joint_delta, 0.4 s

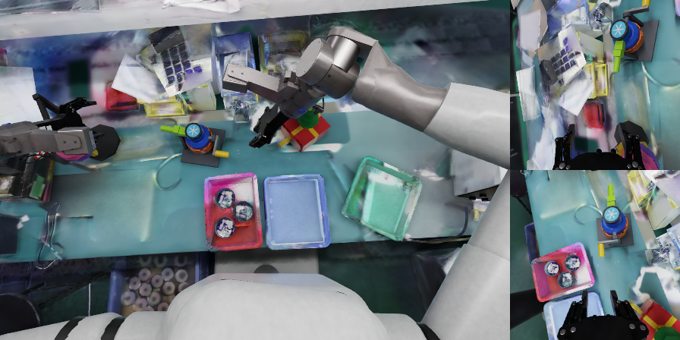R joints 105 30 -105 -92 81 52 36, 394 24 236, -10 48 -87, 96 -20 -22, 36. L joints -110 103 104 -109 -11 -4 -58, 425 409 270, 59 -31 -75, -79 -1 -62, 69. Camera 138 3 855, 27 4 -96, 1 -100 -4

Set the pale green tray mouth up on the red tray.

R536510465489527484500501 L500499500500499500500501
